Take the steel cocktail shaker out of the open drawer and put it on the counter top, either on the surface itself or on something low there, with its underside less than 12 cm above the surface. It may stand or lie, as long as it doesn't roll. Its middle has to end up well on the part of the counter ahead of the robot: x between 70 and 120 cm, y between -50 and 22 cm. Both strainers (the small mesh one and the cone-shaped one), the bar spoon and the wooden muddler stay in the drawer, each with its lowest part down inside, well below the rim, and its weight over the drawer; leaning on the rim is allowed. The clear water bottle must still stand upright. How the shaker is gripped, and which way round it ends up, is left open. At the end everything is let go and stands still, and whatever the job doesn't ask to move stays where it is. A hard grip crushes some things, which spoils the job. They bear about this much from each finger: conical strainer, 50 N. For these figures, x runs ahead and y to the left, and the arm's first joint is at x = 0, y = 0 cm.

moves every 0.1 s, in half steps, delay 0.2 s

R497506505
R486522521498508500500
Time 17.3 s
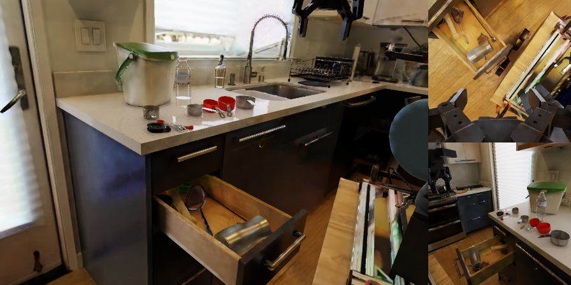C520 R559497414500600498600500508085

R473548543497516497500
R457580563495524497500
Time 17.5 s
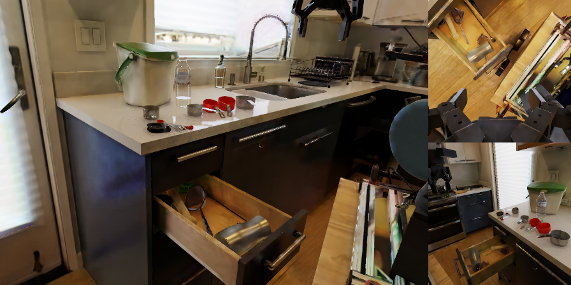C520 R559498415500600498600501507085

R446610575495530495500
R439638579493536494500
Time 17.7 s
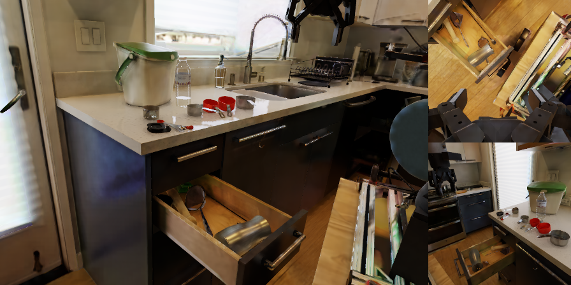C520 R556502420500600497600500501085

R434666574494540492500
R432692563492544492500
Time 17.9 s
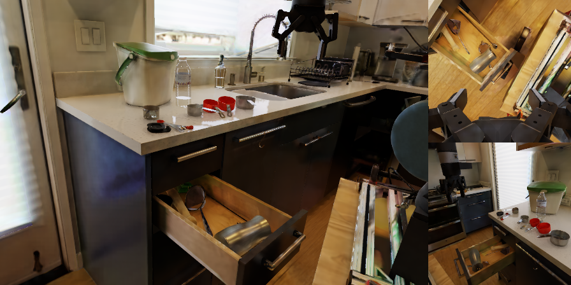C520 R551512427501600496600499491085

R435714545492546490500
R444728527493548488500
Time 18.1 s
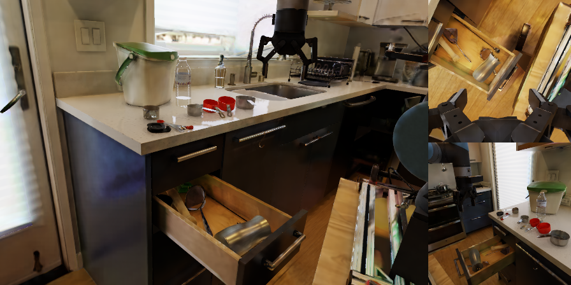C520 R544527435502600494598496478085

R453736505495548486500
R466736481495548486500
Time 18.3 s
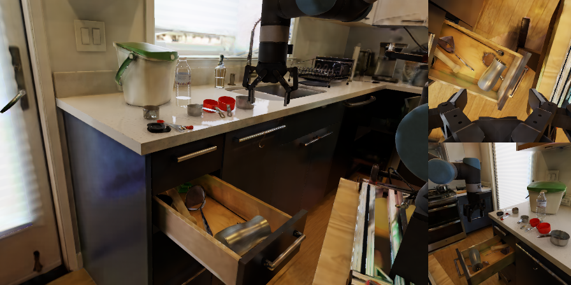C520 R538547439504600491593493464085

R477728459495546486500
R491712444497542487500
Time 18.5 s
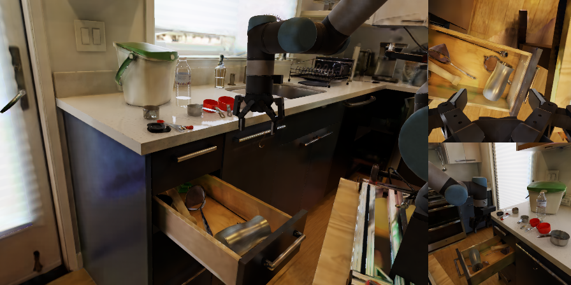C520 R534568440507599490586489450085

R502690436497538487500
R511662433499534489500
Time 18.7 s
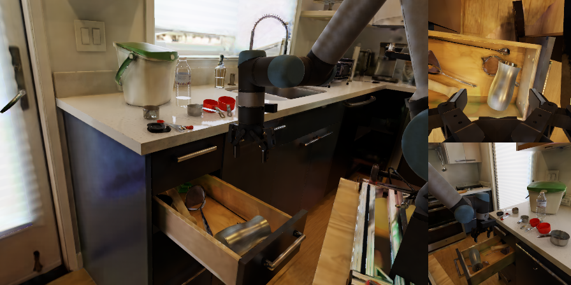C520 R532589437509599487577485438085

R514632437499528489500
R516598446498520491500
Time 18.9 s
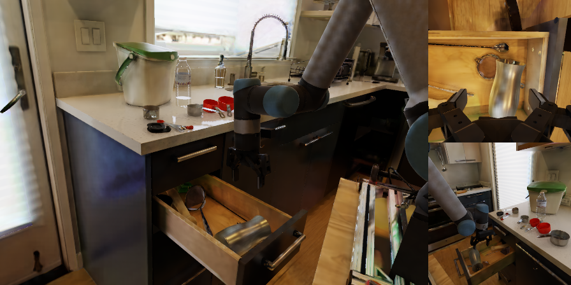C520 R532605432511598486568483429085

R513560464498512493500
R509526480
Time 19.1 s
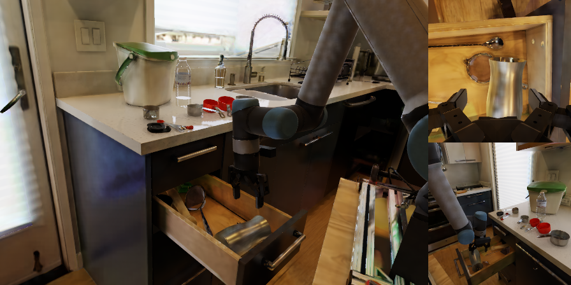C520 R533617427512598485562481424085

R505508489
R502502490
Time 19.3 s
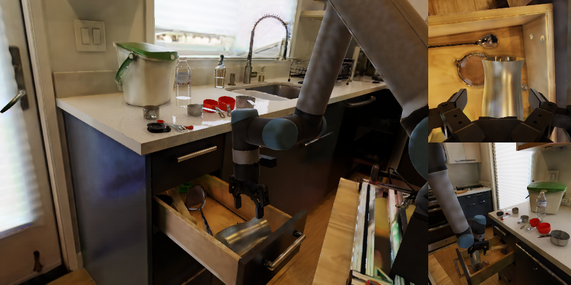C520 R533621424513598484558479422085

R502502492
R504502493
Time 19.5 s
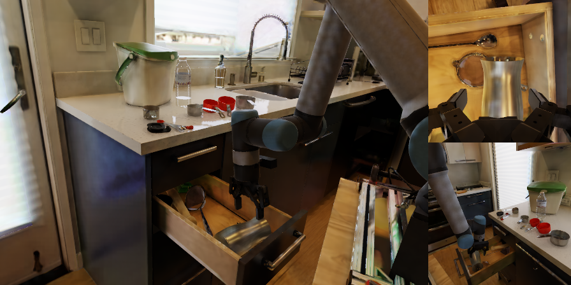C520 R533622424513598484558479421085

R504502493
R503502495
hold
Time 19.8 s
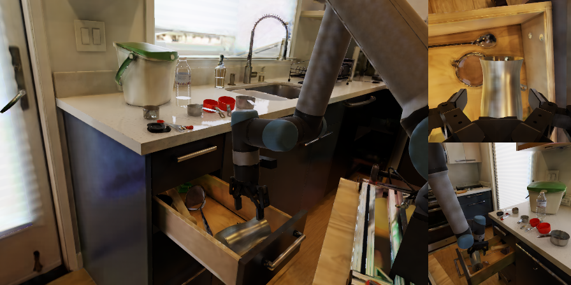C520 R534622424514598484558479421085

hold
hold
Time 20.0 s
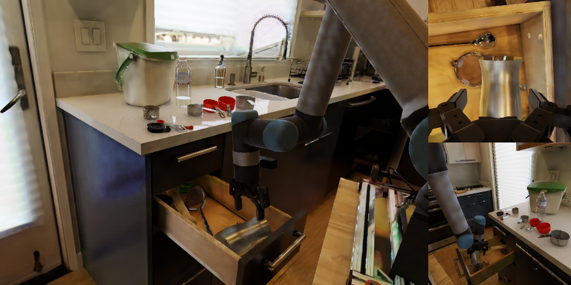C520 R534622423514598484558479421085

hold
R504512499501500502500
R510522501
R515528500503500503500
R514526501
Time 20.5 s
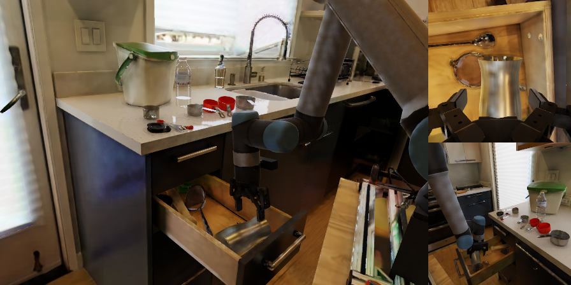C520 R534623423513598484558480421085

R512524501501500502500
R512522501501500504500
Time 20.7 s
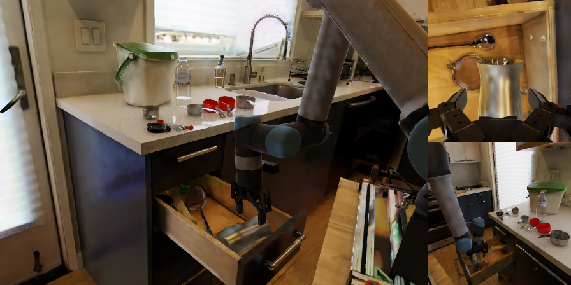C520 R535626423512598485559481421085

R510518501
R506516500
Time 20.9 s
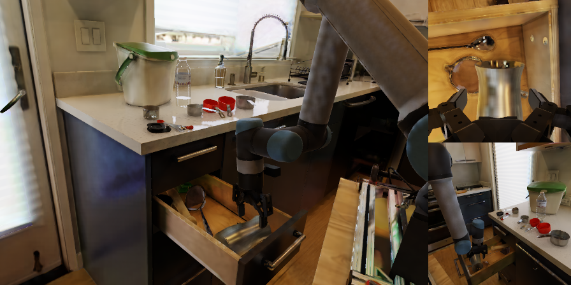C520 R537628423512598486559481421085

R504516501
R502516500
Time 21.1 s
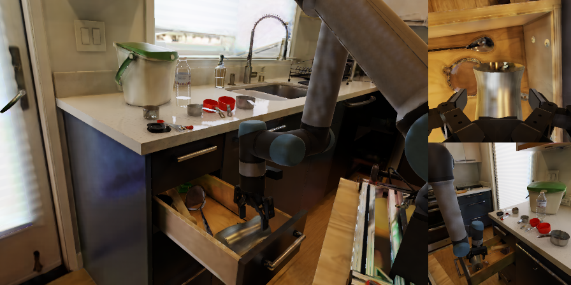C520 R537629423511598486559482421085

R501514502
R501512502
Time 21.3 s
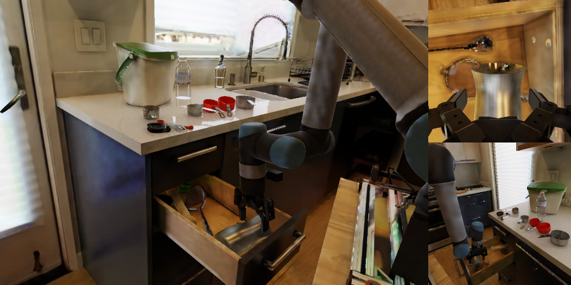C520 R538631422511598486559482421085

R501512502
R501510502
